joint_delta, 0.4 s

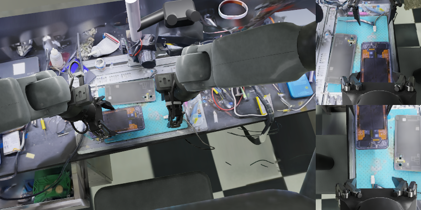R joints 62 68 -123 109 81 -21 -22, 398 -82 41, 0 21 -98, 100 1 0, 86. L joints 125 54 -66 -108 -70 19 23, 393 72 60, 0 -42 -91, -100 -2 1, 77. Camera 114 -9 958, 32 -6 -94, -17 -98 0

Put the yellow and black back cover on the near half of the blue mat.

R464578575440584447552502 L436429564502587440590459
